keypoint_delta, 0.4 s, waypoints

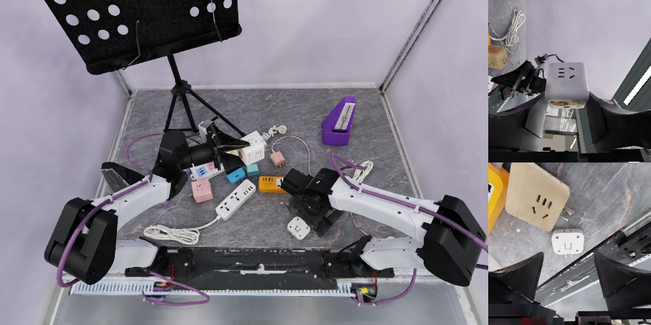R 167 784 233, 16 98 13, 68 -1 -73, 86. L -16 590 367, 95 4 32, -5 -97 26, 57. Camera 850, -3 87 49, 100 3 0

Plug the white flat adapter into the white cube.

R494546494498495514506501509 L500500500501513497499487504
